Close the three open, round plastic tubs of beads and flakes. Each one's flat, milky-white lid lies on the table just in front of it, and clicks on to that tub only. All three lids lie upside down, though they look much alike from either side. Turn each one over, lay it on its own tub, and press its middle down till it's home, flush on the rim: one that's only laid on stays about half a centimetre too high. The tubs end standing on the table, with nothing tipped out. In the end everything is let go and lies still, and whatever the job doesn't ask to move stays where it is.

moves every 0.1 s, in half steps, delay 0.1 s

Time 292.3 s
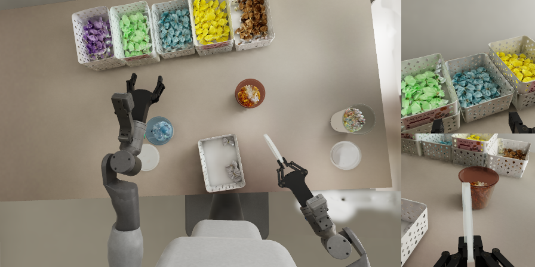C583 R535681237449522583583487554007e597617125 L439667293512527596599498488072e427658150

R480484577522486469494
R475484573521484471494
R475484573521484471494
R477486571522486469494
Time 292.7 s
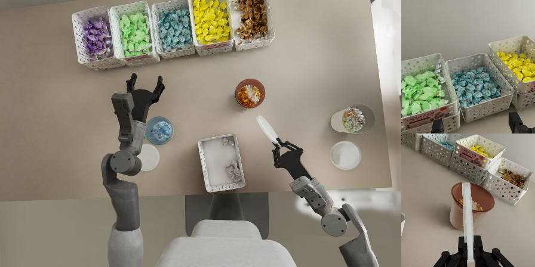C583 R531679251446522581571462558007e598626134 L439667293512527596599498488072e427658150

R479488569522486469494
R481494561521484471494
R483498553523484471494
R486506545523486471494
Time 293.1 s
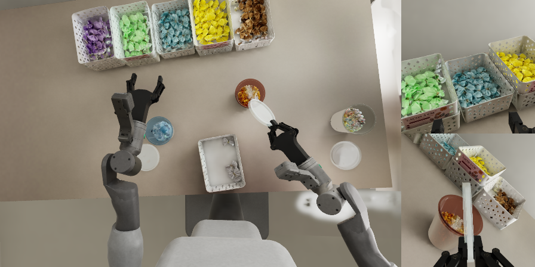C583 R527678263442522578554438557007e599634144 L439667293512527596599498488072e427658150

R488510539521486471494
R490510536521486473494
R490506532519488477494
R493504524513490483494
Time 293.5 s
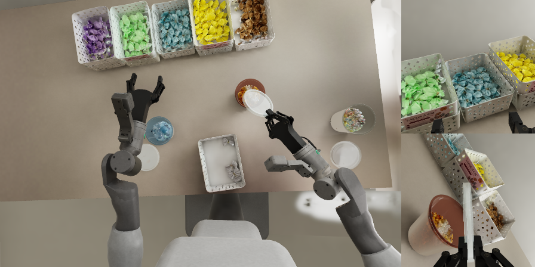C583 R525680270439522576535422551007e600638152 L439667293512527596599498488072e427658150

R493504518511492486494
R495506516511494486494
R495504514511494488494
R495502514511494488494
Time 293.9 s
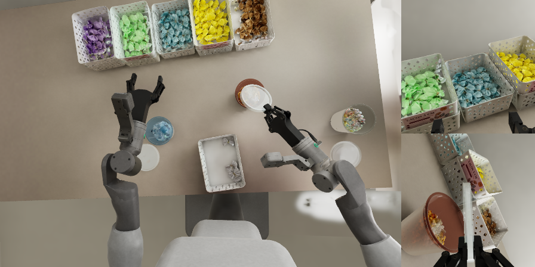C583 R524681273437522575525415547007e600639156 L439667293512527596599498488072e427658150

R496502510506496492494
R496502510506496492494
R495504512508494490494
R498502508504496494494
